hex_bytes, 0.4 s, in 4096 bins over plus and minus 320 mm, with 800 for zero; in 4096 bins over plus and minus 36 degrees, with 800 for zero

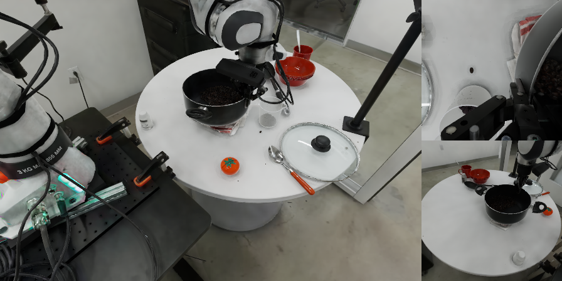R 98 498 592, -6 100 -3, -80 -3 60, 4. Camera 604, -3 76 65, 100 4 0

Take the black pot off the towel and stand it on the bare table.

7FF7FB806800800800FF9
